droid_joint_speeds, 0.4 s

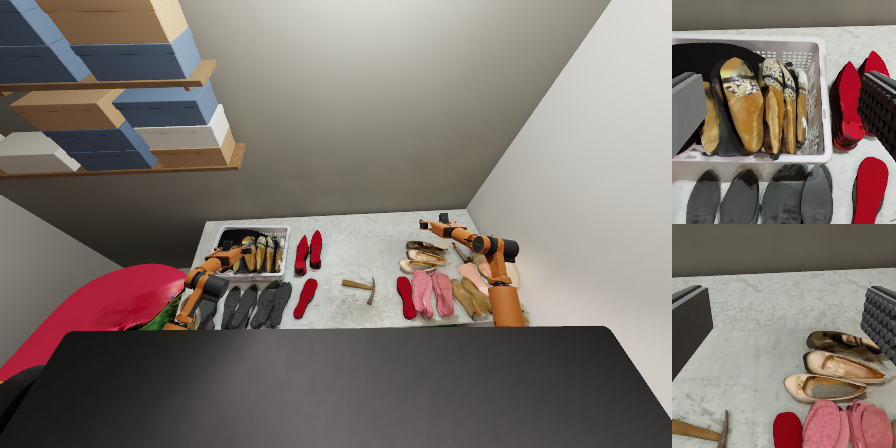R joints 112 -77 -86 -77 18 52 -9, 622 -391 556, 75 2 -66, 1 -100 -2, 72. L joints -79 -89 104 -102 17 46 -21, 547 388 498, 73 0 -68, 2 -100 1, 73. Torso joints 450. Base. Camera 56 2 1304, 60 -1 -80, -1 -100 0

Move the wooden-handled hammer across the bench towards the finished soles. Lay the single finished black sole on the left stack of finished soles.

[0.00, 0.00, 0.00, 0.00, 0.00, 0.00, 0.00, 0.01, 0.00, 0.00, 0.00, 0.00, 0.00, 0.00, 0.00, 0.00, 0.000, 0.050, 0.000, 0.000]
